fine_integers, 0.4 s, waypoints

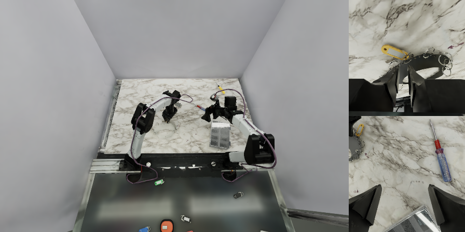R 322 -187 120, 51 64 -57, 67 -71 -20, 84. L 318 95 33, -2 0 -100, -58 -82 1, 13. Camera -169 50 952, 50 -1 -87, -1 -100 0
32230,-18675,12031,-22811,-7756,-10618,8420,31841,9482,3267,29916,-9533,-265,1347

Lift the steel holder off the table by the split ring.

32234,-18672,12039,-22807,-7758,-10622,8420,31936,9290,3064,29865,-9537,-154,1302
